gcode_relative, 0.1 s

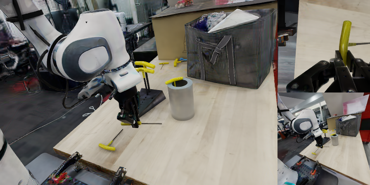R 343 -104 143, 9 -1 -100, 98 15 8, 14. Camera -35 -409 505, 72 51 -47, 47 -86 -20

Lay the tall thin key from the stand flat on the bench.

G91 G1 X-4.9 Y-1.4 Z-19.7 A-0.4 B0.9 C0.0 S0.0
